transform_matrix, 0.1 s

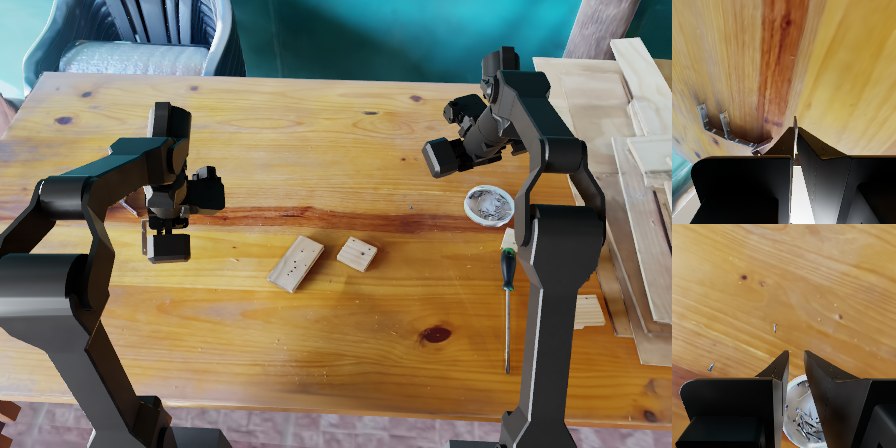R 537 -213 58, 31 14 -94, 39 -92 0, 14. L 391 295 64, 33 28 -90, -91 -16 -38, 1. Camera -115 -11 739, 60 3 -80, 5 -100 0
right matrix: 0.864 0.395 0.312 0.537 0.370 -0.919 0.136 -0.213 0.341 -0.002 -0.940 0.058; gripper: 0.014
left matrix: 0.247 -0.912 0.326 0.391 -0.947 -0.156 0.280 0.295 -0.204 -0.378 -0.903 0.064; gripper: 0.001

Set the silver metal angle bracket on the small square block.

right matrix: 0.864 0.395 0.311 0.537 0.371 -0.919 0.137 -0.213 0.340 -0.003 -0.940 0.058
left matrix: 0.302 -0.872 0.384 0.390 -0.942 -0.210 0.261 0.296 -0.147 -0.441 -0.885 0.070; gripper: 0.000
